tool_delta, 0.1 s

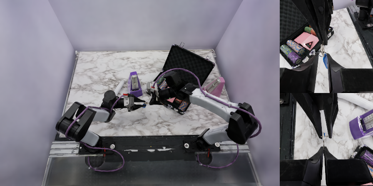R 62 781 383, -83 55 -3, -3 1 100, 2. L 21 792 383, 100 1 5, 5 23 -97, 19. Camera 941, 0 87 50, 100 0 0

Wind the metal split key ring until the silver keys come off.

R503498500501501500498 L502501499498500457488
